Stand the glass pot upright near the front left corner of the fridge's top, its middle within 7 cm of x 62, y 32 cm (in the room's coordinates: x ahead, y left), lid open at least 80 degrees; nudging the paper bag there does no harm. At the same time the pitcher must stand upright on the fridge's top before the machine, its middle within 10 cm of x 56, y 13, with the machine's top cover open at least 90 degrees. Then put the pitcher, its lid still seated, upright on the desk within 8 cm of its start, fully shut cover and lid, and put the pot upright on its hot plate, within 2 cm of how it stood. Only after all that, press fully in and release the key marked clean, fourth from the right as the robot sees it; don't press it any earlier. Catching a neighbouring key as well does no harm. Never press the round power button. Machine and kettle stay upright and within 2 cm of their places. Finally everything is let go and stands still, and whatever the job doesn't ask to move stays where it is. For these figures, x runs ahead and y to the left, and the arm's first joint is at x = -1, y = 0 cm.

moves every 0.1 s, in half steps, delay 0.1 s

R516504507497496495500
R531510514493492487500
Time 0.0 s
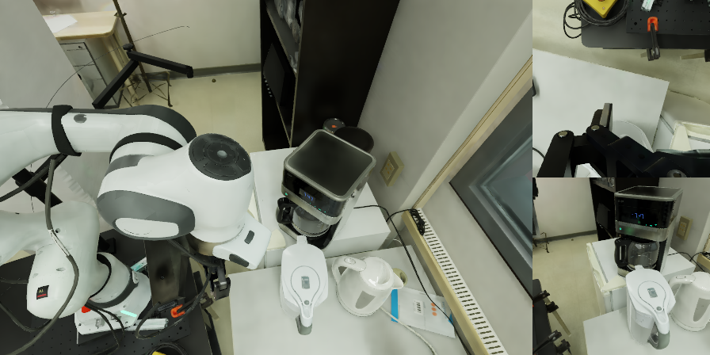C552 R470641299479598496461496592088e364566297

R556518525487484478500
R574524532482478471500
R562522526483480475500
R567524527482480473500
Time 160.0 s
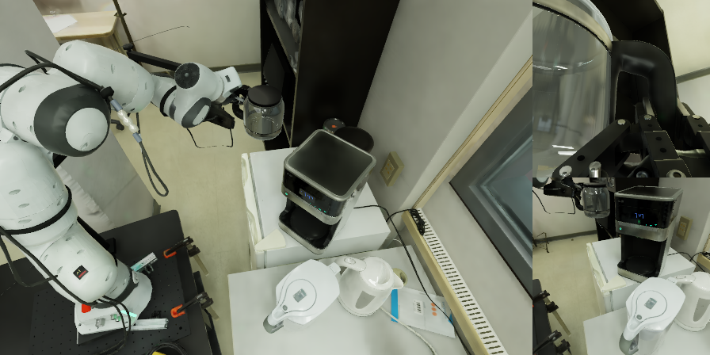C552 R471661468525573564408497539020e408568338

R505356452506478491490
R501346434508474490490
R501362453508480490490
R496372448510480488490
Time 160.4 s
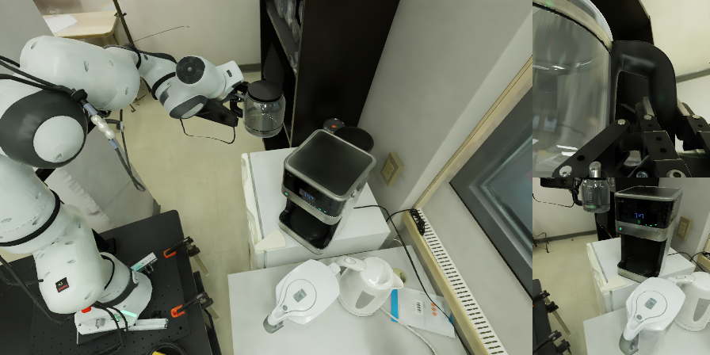C552 R471652458517574565405496530020e402564329

R491382445510480490490
R489392445513480491490
R493394436513478491490
R494392430515478491490
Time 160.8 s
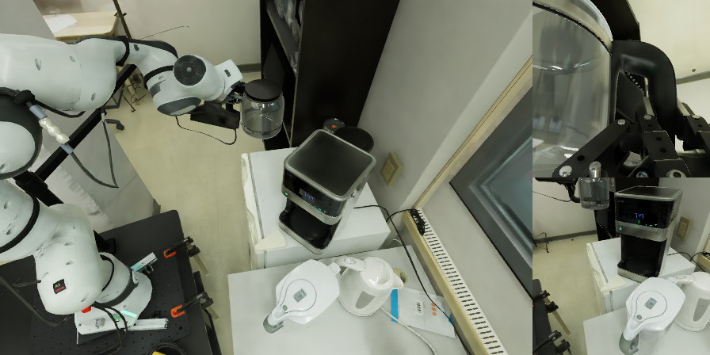C552 R467648448511575565402496520020e392562321

R492392432516478491490
R488398431516478491490
R482402432518478490490
R478406433519478492490
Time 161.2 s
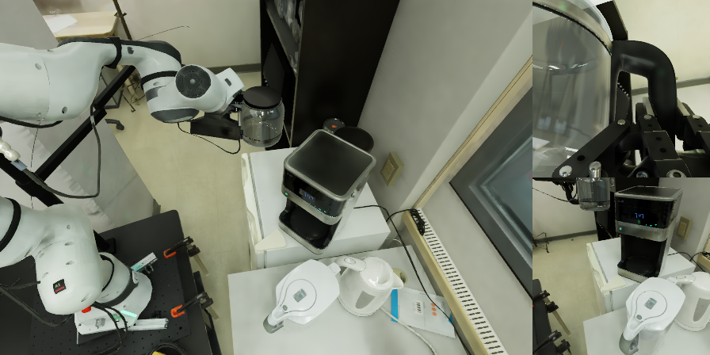C552 R466647433504576565401496510020e384561314

R484406460519484492490
R482406463521482492490
R480408461521480492490
R478410451523478491490
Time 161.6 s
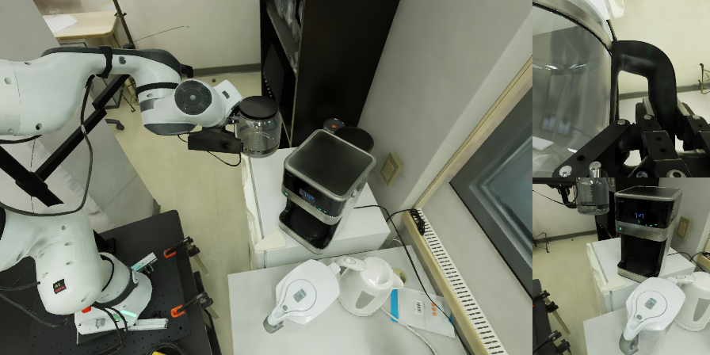C552 R462649421498576565400496502020e377562308

R485408468523482491490
R487408464523482491490e459514437
R486410460523482491490e459516437
R484414450521478492490
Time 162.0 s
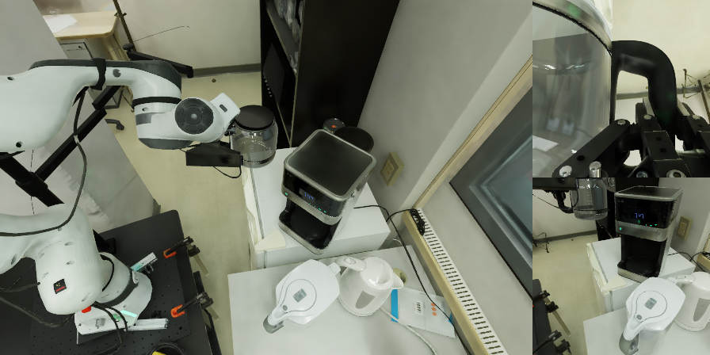C552 R459651411493576565400495495020e372563303

R491412465521484492490
R493416463521484492490
R494422458520484490490
R492426449520482490490
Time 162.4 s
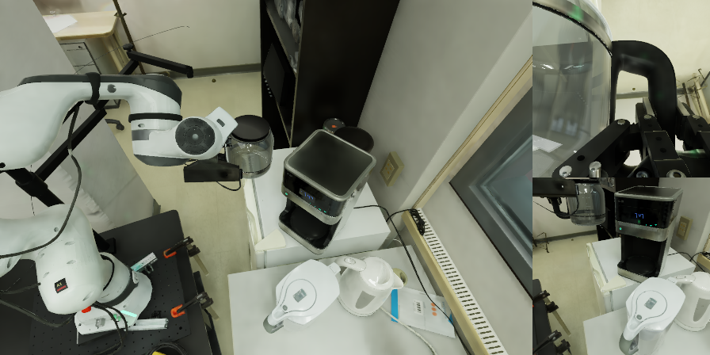C552 R455654399486575565401494487020e368565298

R499420465520486490490
R503424463520488490490
R504428458520488490490
R504434448520486490490
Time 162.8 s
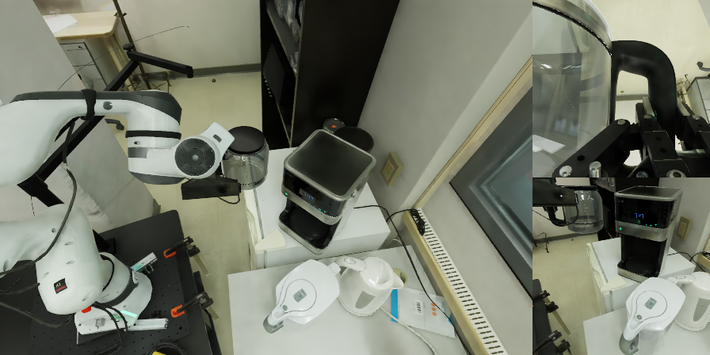C552 R452658389482575564402493481020e365566294

R509426465520490490490e467522460
R511432465522492489490e467522460
R511436461522492489490
R509444453522490489490
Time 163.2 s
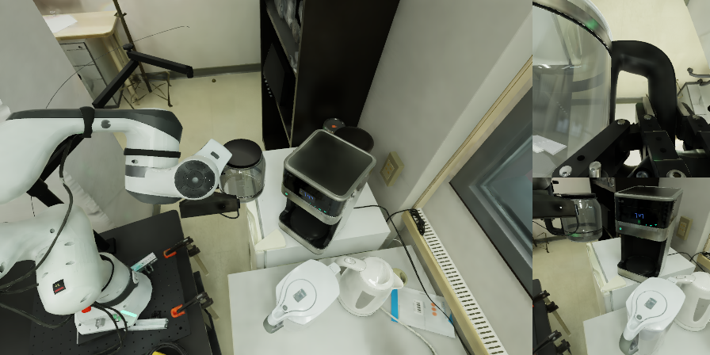C552 R450663379480575563403493477020e362568291

R514434469523492491490
R518440468522496489490
R524448465522496489490
R524458456520496490490
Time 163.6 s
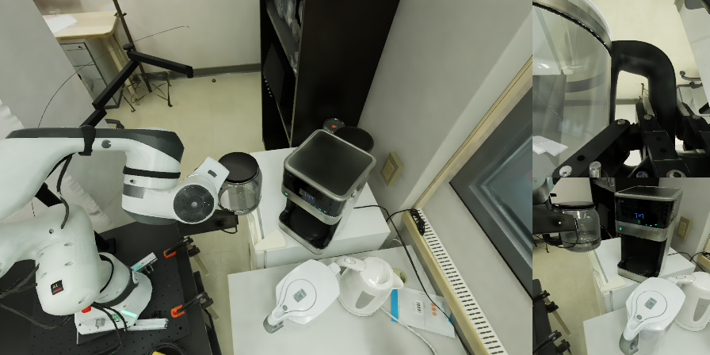C552 R448669370477575562404493474020e361569290

R527446472520498490490
R535452471520500490490
R541458469522500489490
R547466462522500489490
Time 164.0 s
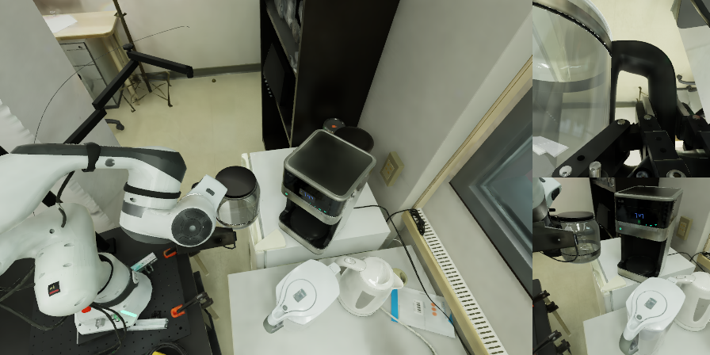C552 R447675362477575562404493473020e361569290

R559478458520502490490
R569490456518504490490
R577494458516506491490
R588502460516508489490
